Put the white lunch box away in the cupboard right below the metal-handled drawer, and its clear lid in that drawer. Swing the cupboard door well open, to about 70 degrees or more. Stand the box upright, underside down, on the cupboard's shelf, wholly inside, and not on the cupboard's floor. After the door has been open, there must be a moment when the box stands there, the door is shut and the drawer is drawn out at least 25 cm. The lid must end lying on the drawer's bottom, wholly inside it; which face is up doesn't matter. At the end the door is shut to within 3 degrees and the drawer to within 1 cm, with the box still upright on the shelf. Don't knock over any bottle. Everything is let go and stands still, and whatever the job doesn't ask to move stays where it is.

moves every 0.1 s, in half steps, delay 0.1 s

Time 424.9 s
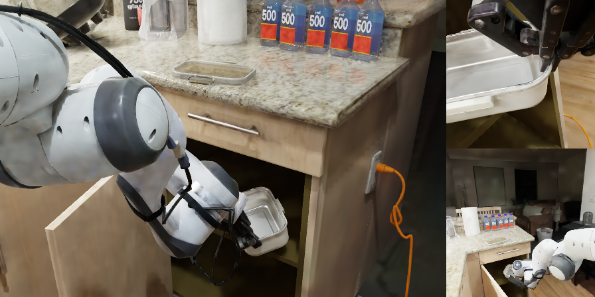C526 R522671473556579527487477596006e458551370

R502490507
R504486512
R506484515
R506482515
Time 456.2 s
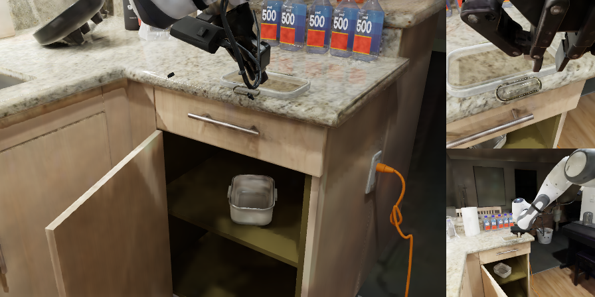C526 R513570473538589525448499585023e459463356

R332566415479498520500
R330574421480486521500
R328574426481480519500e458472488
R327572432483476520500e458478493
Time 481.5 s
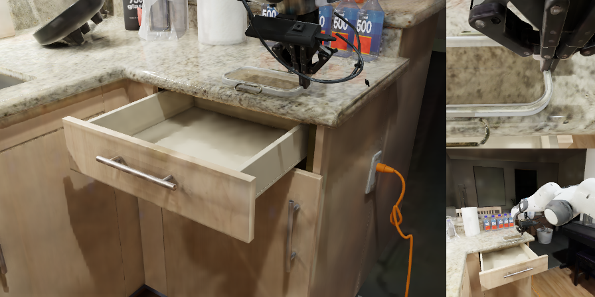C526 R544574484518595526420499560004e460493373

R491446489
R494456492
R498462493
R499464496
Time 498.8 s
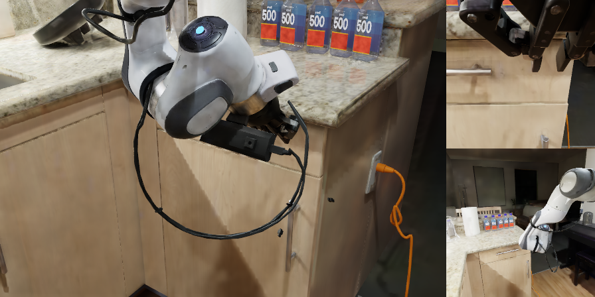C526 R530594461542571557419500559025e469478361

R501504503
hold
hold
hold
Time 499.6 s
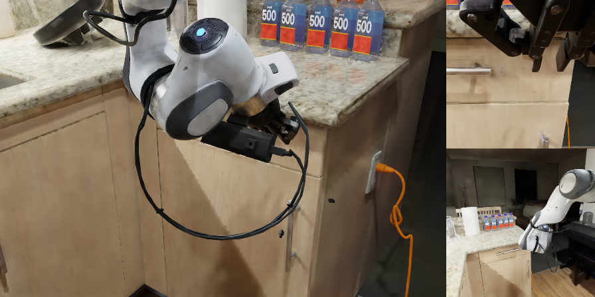C526 R530595461542571557419500559025e470479362

hold
hold
hold
hold
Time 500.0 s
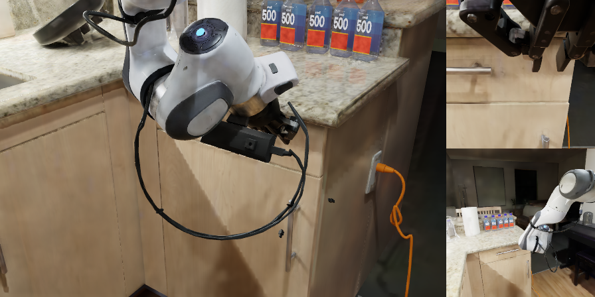C526 R530595461542571557419501559025e469479362

hold
hold
hold
hold
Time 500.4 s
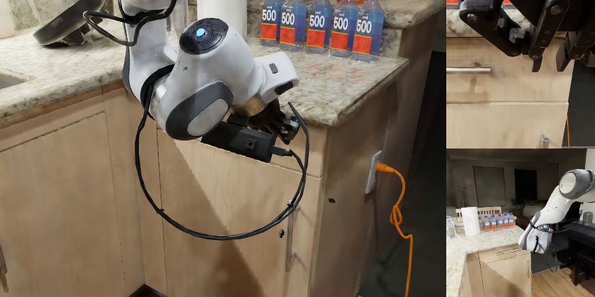C526 R530595461542571557419501559025e469479362

done
